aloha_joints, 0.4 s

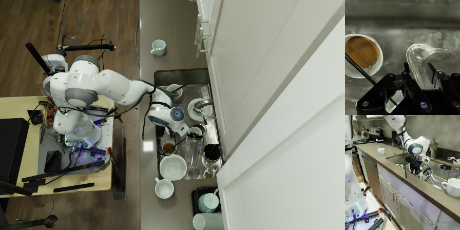R joints -11 15 4 -129 14 138 -17, 516 -32 -74, -7 20 -98, 2 98 20, 36. Camera 477 -586 1220, 4 45 -89, 100 -8 0
[-0.195, 0.263, 0.069, -2.244, 0.253, 2.408, -0.292, 0.41]

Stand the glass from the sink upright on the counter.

[-0.191, 0.309, 0.075, -2.228, 0.257, 2.434, -0.292, 0.41]
